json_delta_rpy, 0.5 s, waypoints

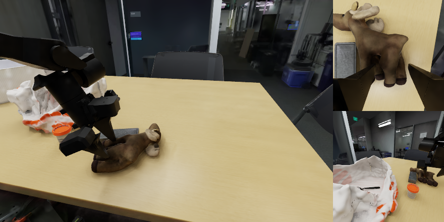R 362 16 62, 24 -33 -91, -80 -60 0, 61. Camera 170 -320 339, 71 54 -45, 60 -80 -2

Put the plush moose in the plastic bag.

{"arm": {"position": {"x": 7.0, "y": -9.2, "z": -26.5}, "rotation": {"roll": 0.0, "pitch": 0.3, "yaw": -0.2}, "grip": 0.69}}
